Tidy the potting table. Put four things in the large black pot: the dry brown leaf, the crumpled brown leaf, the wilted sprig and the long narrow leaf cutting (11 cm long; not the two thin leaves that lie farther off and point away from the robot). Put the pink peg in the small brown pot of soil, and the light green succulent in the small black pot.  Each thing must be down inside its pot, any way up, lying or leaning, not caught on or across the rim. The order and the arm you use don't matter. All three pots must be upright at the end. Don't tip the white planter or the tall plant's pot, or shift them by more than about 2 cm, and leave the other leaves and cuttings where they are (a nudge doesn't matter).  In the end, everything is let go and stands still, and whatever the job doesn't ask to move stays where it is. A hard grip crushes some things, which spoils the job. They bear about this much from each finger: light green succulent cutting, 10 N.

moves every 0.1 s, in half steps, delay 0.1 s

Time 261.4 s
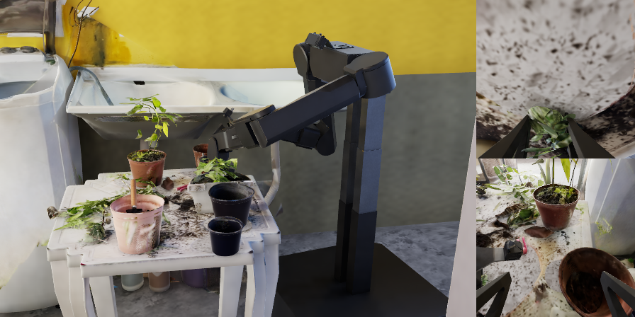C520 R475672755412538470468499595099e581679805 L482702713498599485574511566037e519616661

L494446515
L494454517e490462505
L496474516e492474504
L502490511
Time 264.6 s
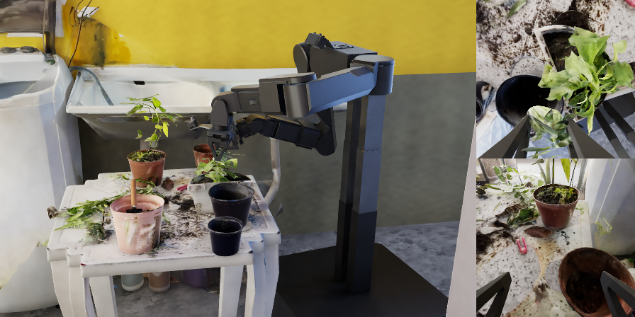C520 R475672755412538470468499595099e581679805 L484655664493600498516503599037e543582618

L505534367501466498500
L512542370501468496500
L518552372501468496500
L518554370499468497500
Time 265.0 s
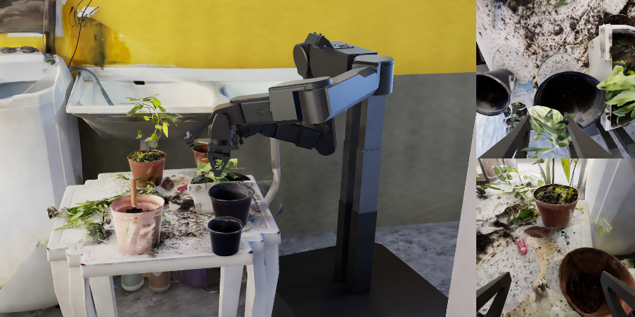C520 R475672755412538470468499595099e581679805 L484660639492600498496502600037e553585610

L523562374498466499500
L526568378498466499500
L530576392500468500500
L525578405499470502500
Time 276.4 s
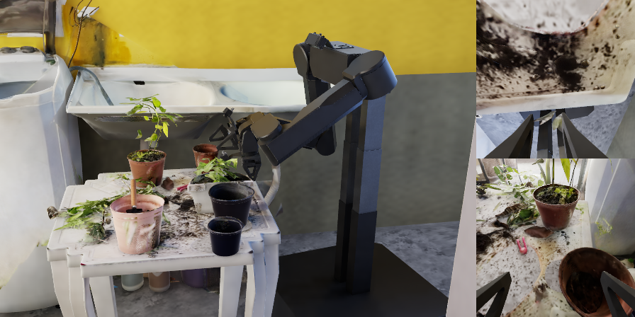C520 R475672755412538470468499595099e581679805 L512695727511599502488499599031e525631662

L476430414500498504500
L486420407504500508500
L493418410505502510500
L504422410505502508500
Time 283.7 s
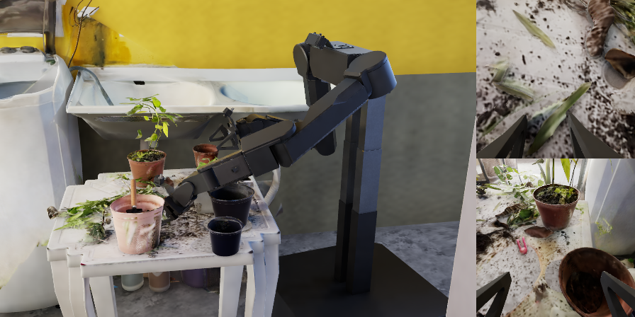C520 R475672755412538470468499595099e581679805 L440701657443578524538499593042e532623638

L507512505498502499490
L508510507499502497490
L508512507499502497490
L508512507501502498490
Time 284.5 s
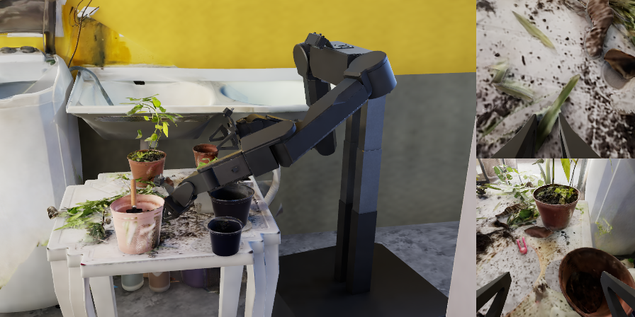C520 R475672755412538470468499595099e581679805 L439701657442578524538500592022e532623638

L507512503499500497490
L509512503499502497495
L509512503499502497495
L508502501499500497495
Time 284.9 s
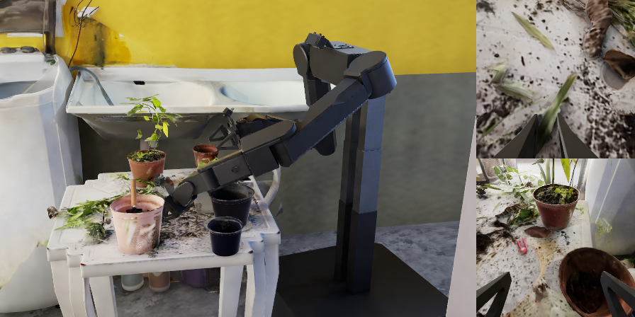C520 R475672755412538470468499595099e581679805 L439701657442578524538500592021e533623638

L508492501499500497505
L507470503
L503450497500502500505
L495452490
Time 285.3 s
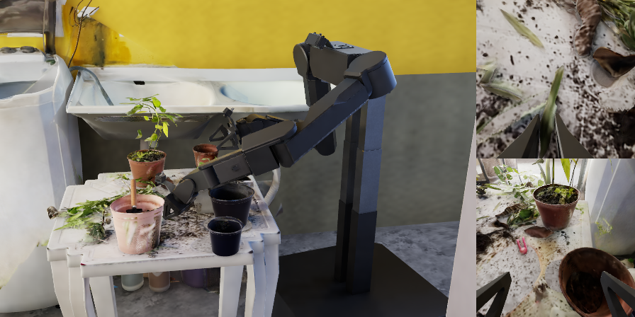C520 R475672755412538470468499595099e581679805 L443701660446581525541499591016e533623636

L487460484500498506505
L483468487500496506500
L485474488
L488476485
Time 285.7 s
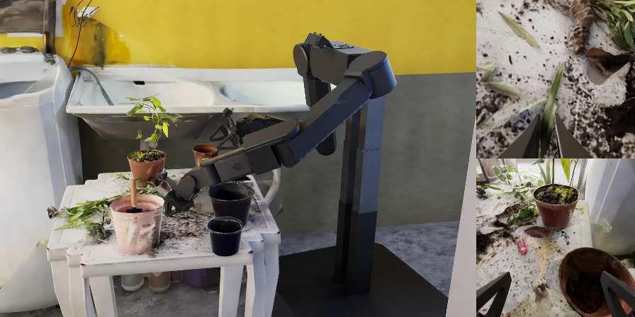C520 R475672755412538470468499595099e581679805 L443699660446580525541499591016e534622634

L489476483
L488478485
L491484490
L494492498
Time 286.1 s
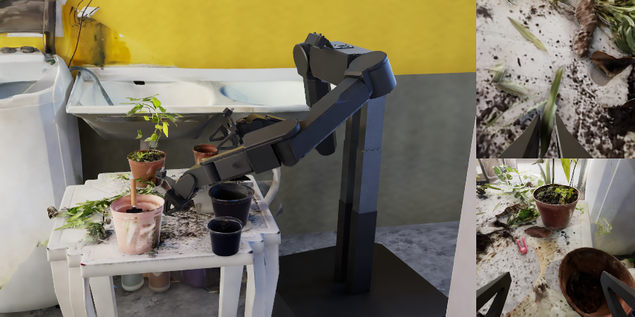C520 R475672755412538470468499595099e581679805 L441696659444580524540500592016e535621633

hold
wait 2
L513486500501494496500
L526470499501486492500
L544444508504482489500
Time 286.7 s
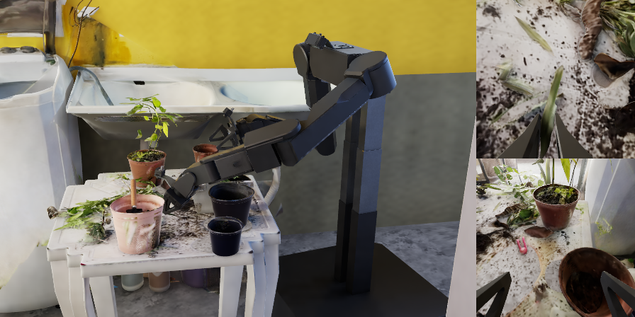C520 R475672755412538470468499595099e581679805 L442695657445581520534500594016e536620631

L555430518506478485500
L562420529507478488500
L564420535507476488500
L571428533507476486500
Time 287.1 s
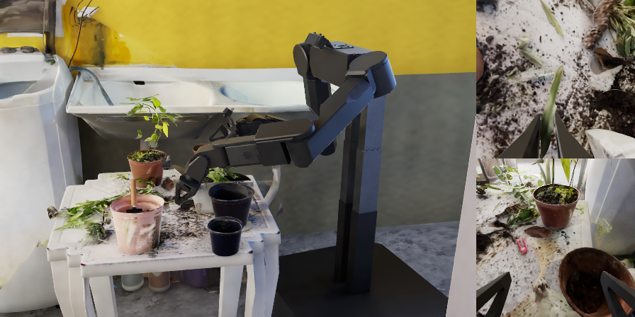C520 R475672755412538470468499595099e581679805 L454684655452587510511495599016e544617621

L574432530507476488500
L578438525504476489500e531498475
L583444523505474487500e527500478
L587452524506474489500
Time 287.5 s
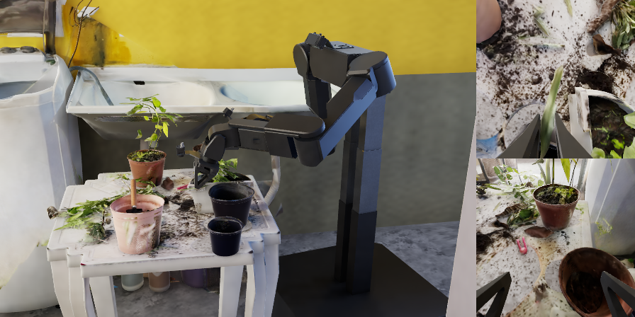C520 R475672755412538470468499595099e581679805 L470669656462592501482492598016e550614615

L599468522505474487500
L600476514503474486500
L600486512502474484500
L582508503502478484500
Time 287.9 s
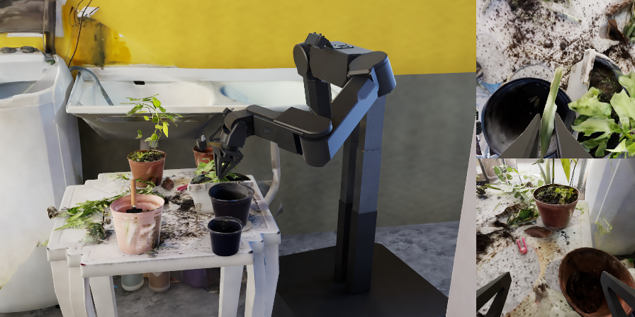C520 R475672755412538470468499595099e581679805 L489665657473596496457492590016e553613612

L565530497502482484500
L543568488502478477500
L528600489504478472500
L512610492504476472500
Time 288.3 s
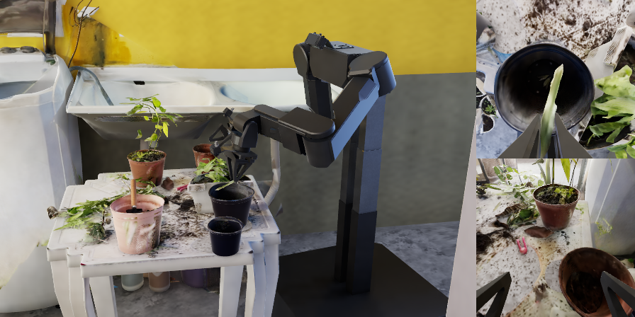C520 R475672755412538470468499595099e581679805 L497672654485599494443496582016e554616613

L500598500505478476500
L498576506503482482500
L497560503500484487500
L500544506501488492500
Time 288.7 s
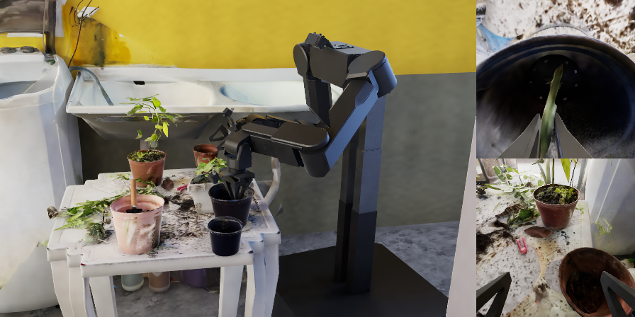C520 R475672755412538470468499595099e581679805 L497687654498600495433503575016e552623617

L503534510502492494500
L505522508501496496514
L504514508501500496511
L504510508501500498507
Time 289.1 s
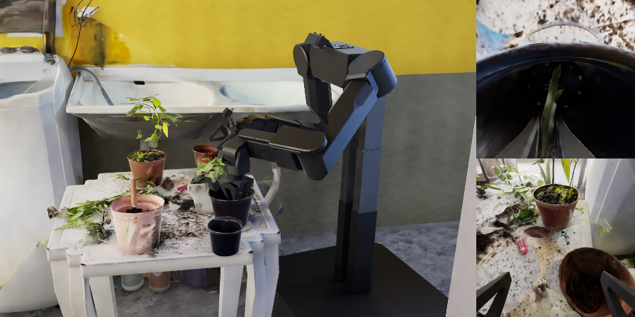C520 R475672755412538470468499595099e581679805 L497690654500600495431504572026e552626619

L504508508
L504508508
L503508510
L502508507
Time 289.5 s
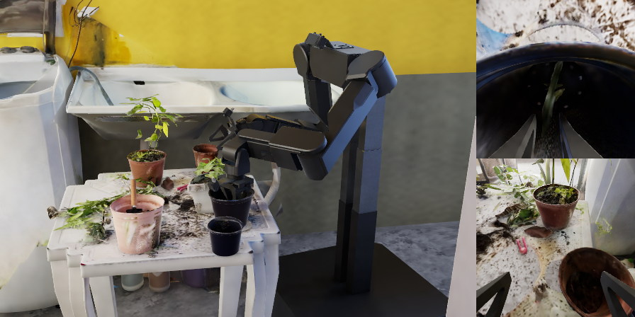C520 R475672755412538470468499595099e581679805 L497690654501600495430504572026e551626619

L501506503
hold
hold
hold
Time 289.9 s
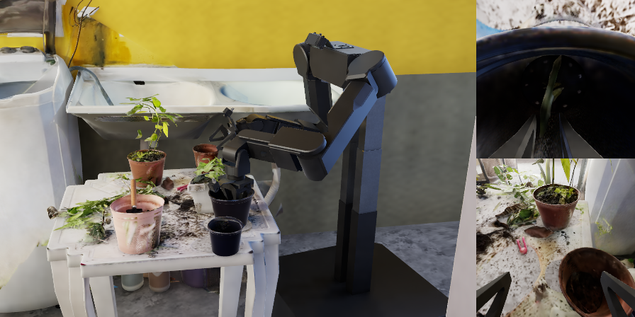C520 R475672755412538470468499595099e581679805 L498691655501600496431504572026e551627619

hold
R491506484504496495460 L498486489504504500500
R484512468507492488460 L496470477509508499500
R471512446511486483460 L494438459513506500500
R463520439515482478480 L491408439511502506500
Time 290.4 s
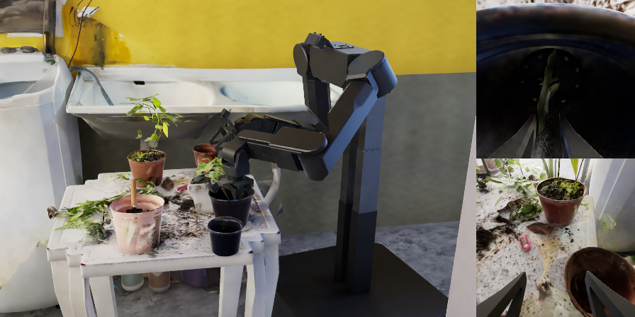C520 R474673752416545469464499593057e576680804 L498690655504600502434501576026e553625618

R459528438517480477500 L496392437509502510500
R460532442518480475500 L509396448510506508500
R460540442517480472500 L519406443509508505514e551412449
R458542442517478472500 L524412436509508505514e559410451
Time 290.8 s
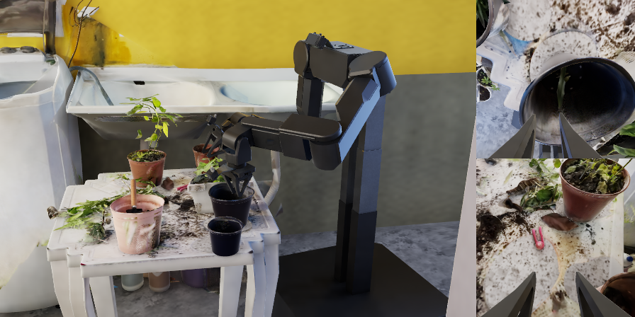C520 R466678738432564464450497587044e557680798 L500671645502599514437491577030e561611607

R458550448519478473500 L520422430502506507509
R457556456519480473500 L523438444506504502500
R461558466517482472500 L519458466506504502500
R464556476516484474500 L513464471e526450486
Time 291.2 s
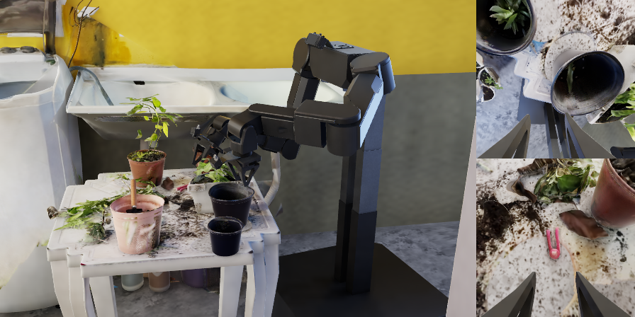C520 R460686729449577462439498579044e542678793 L503660634500599516440487579038e569601602

R471550487514488480500 L509474482e514452492
R478546492513490483500 L502480484495502502500
R485544494509494488500 L503494497
R484540496504498495500e478488509 L508500496
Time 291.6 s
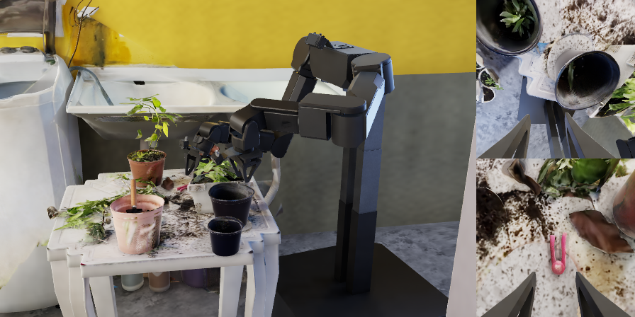C520 R455693724462585464432500574044e532675790 L503656632499598517441485579038e572595600

R493528502e487492512 L506498496e500480500
R497516507 L506496496e500480500
R495504507 L502490490
R497504503 L499494497
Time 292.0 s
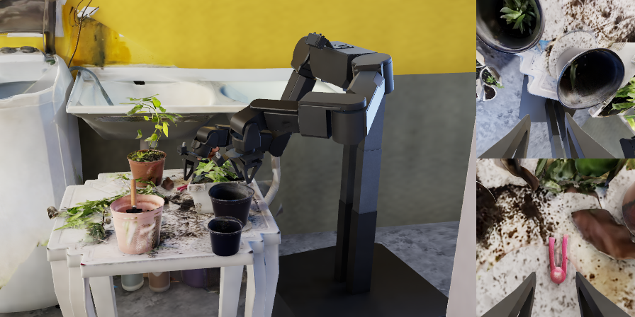C520 R454697724463586465432501573044e530674791 L504657632500599517441486579038e572593600

R497504503 L499496502
R497504503
R496502505
R499502504
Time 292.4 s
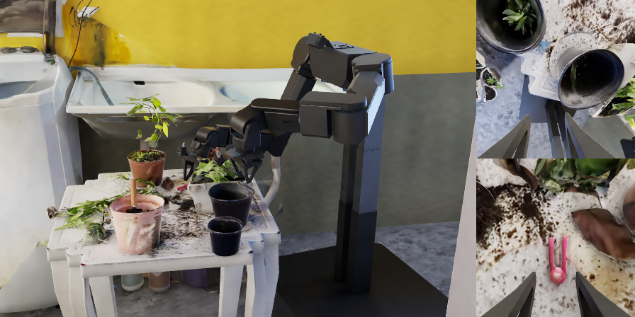C520 R454698724464586465432500573044e530674791 L504657631499599517441486579038e572593600

hold
hold
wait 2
R497514497
R491526495
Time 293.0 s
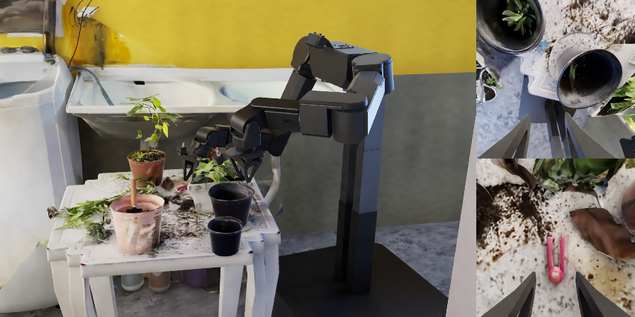C520 R454698724463586465432500573044e530674791 L504656632499599517441486579038e572592600

R493528495
R495520496
R498512495
R500508494
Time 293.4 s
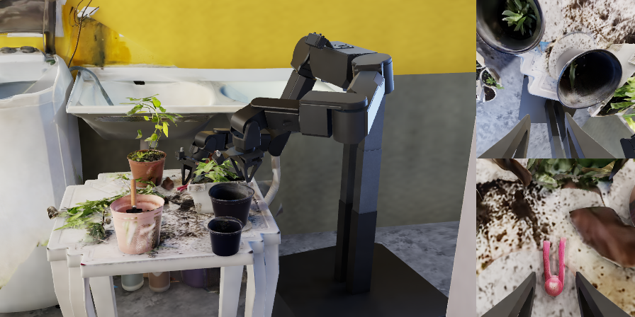C520 R452702723464586465432502573044e529673791 L504656632499599517441486579038e572592600

R500510494
R501514496
R503514497503500499495
R505514498503500497495
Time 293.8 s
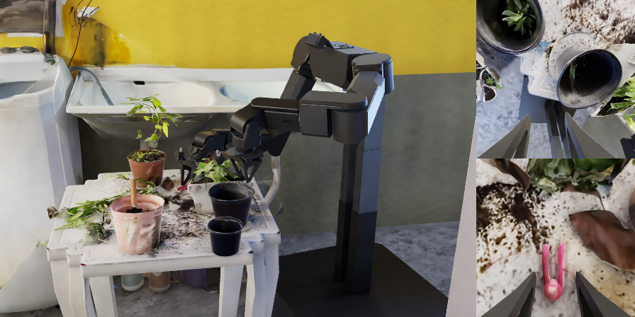C520 R451702723463586464432501573042e529673791 L504656632499599517441486579038e572592600

R506512496503500497490
R508512496501500498490
R508512496501500498490
R508510496503498499490
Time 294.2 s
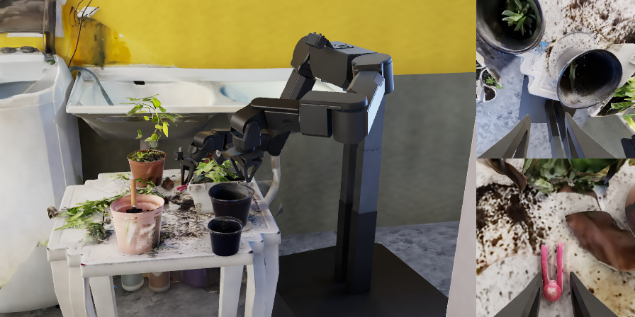C520 R451702724462586465433501574029e528673791 L504656632499599517441486579038e572592600

R507510498503498499490
R508510496501500498490
R508510496501500498490
R507510498501500498495
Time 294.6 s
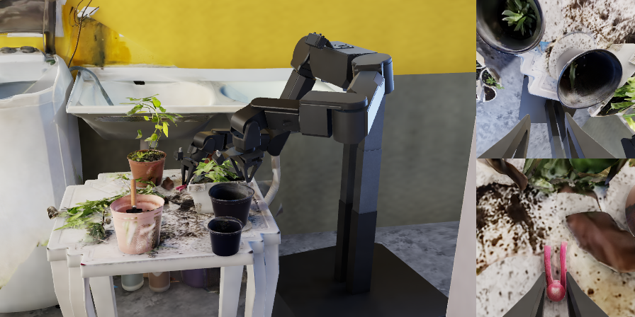C520 R451702723462586465432500573021e528673791 L504656632499599517441486579038e572592600

R506510500501500498495
R506500500501500498495
R506490500501500498505
R505466498
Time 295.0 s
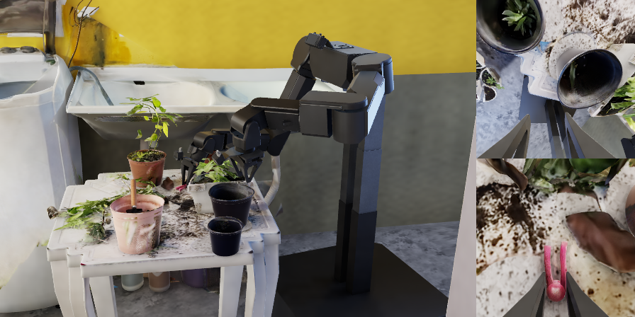C520 R451702724463586465432500573021e528673791 L504656632499599517441486579038e572592600

R503446497
R498452493
R495466490496500505500e491496501
R496480492
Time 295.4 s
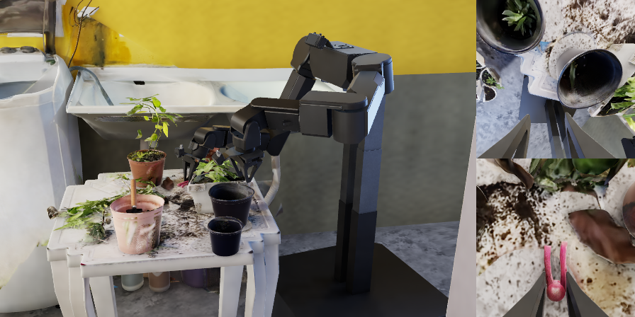C520 R452698724465588467432500573021e528673791 L504656632499599517441486579038e572592600

R498484493
R497486497
R497486497
R497486497
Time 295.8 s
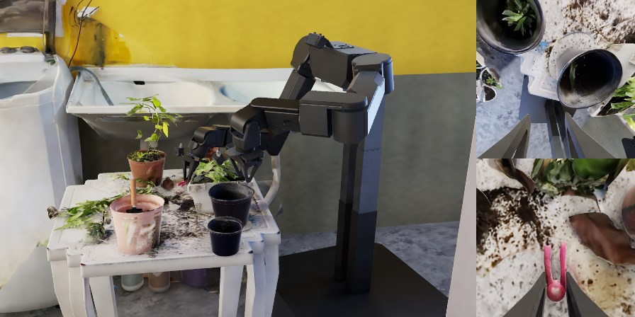C520 R452697723464587466432501573021e527673791 L504656632499599517441486579038e572592600

R498490499
R500496500
R499500502
hold
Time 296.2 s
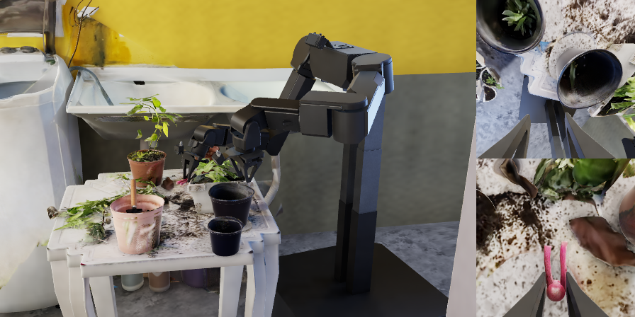C520 R452696723464587466432501573021e527672790 L504656632499599517441486579038e572592600

hold
R496496494504494500500
R492490488509490499500
R484478473515480499500
R484478462521472495500
R483476460521468495500
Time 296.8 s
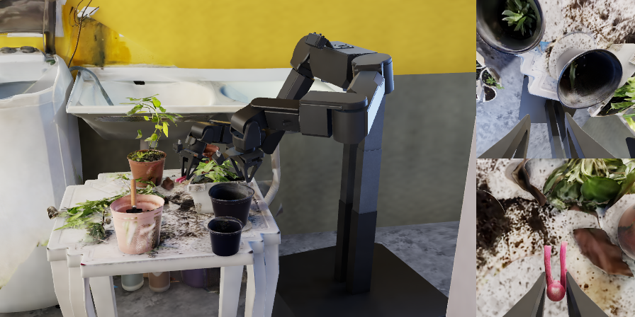C520 R451692719467589468424496565021e521669789 L504656632499599517441486579038e572592600

R481476459521466495500e422442481
R486478463522466493500e423436484
R483478472525466496500
R485476477521466495500
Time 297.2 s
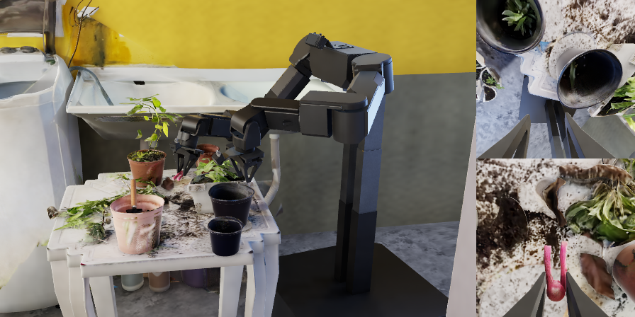C520 R448684710477593473410491543021e506658784 L504656632499599517441486579038e572592600

R491478473520466492500
R492476476519466494500e441424482
R496474477517464494500e439416486
R493474497522462499500
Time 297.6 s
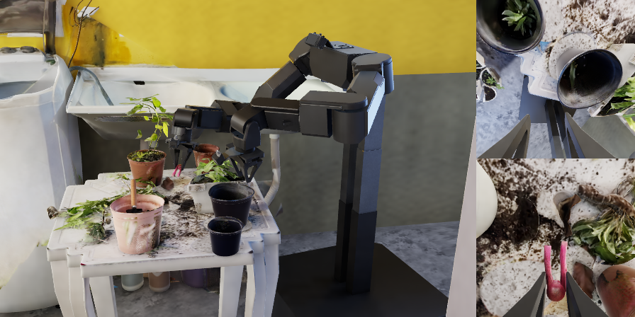C520 R448675702488597479401490512021e493643780 L504656632499599517441486579038e572592600

R489478517520468497500
R496480528523468496500e450398513
R499476536522468498500e454392515
R499472559525468503500
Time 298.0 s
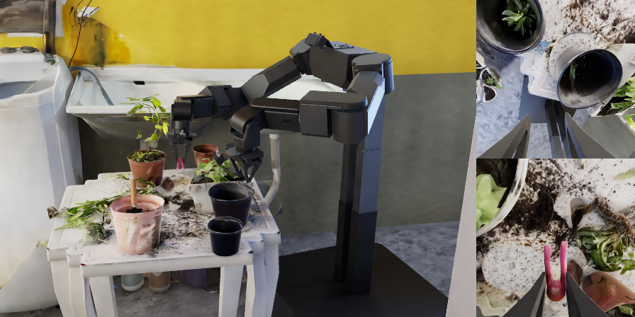C520 R449670703495599486401494488021e485627781 L504656632499599517441486579038e572592600

R508474576525468501500
R519478597526470503500e482404559
R525476610528472506500
R530482620525476507500
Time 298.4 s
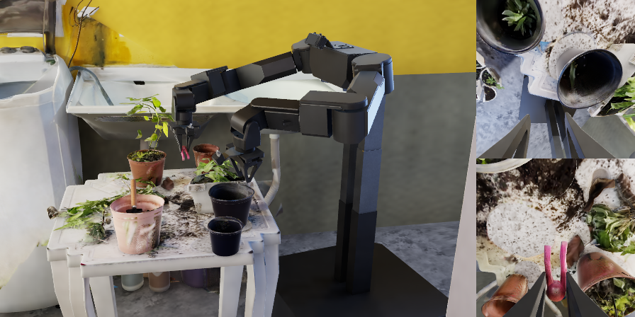C520 R453663722497600502406498465021e480607791 L504656632499599517441486579038e572592600

R535496618523482507500
R540504615523486507500e514446578
R537504614523488507500e518450573
R532510614524490509500
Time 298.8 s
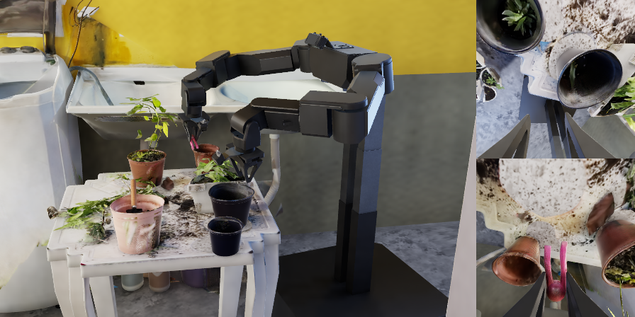C520 R458662745492598517410500457021e482597807 L504656632499599517441486579038e572592600

R534524615524492509500
R531544606527490508500
R528558598527490508500e513496533
R521572563522490504500e500506500
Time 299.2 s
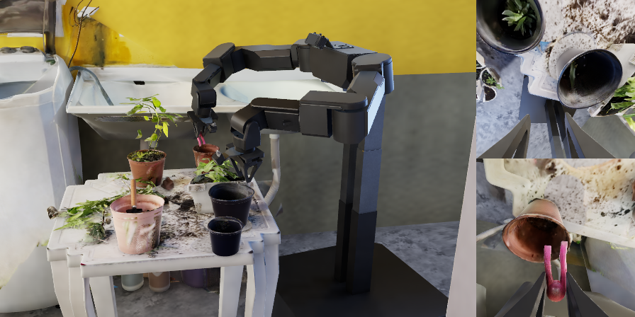C520 R462669766483593533412501453021e486594817 L504656632499599517441486579038e572592600

R518578543521490501500
R505568515515492501500
R507568505510494497500
R498548495506494500500e481500454
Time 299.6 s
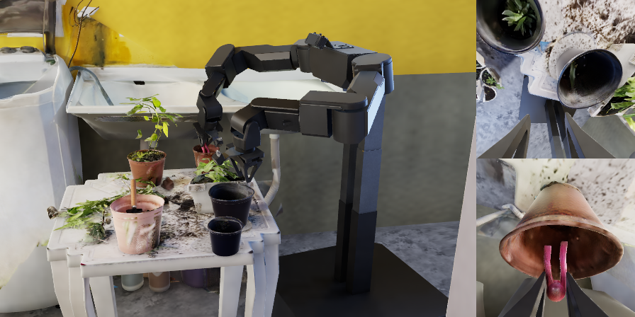C520 R465682773481589541414505450021e486596816 L504656632499599517441486579038e572592600

R496534492504496500500e481486453
R489510496507494503514
R488502493503498503511
R491502495503498503507
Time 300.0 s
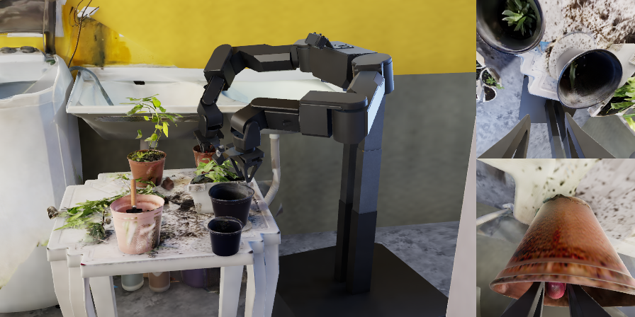C520 R466686773482589542415507449028e484596812 L504656632499599517441486579038e572592600

R491502495
R492502493
R492502493
R494502493
